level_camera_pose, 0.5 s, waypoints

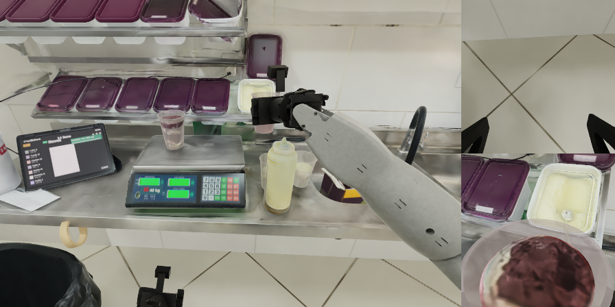R 97 201 620, -24 28 93, 97 0 25, 71. L -215 769 437, -4 64 77, 99 10 -3, 89. Base. Camera 466, 0 48 88, 100 0 0
R524550405476528593597500525071 L446692359496564577599510497089 B500500500

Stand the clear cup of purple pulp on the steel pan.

R493565420478528594597500523066
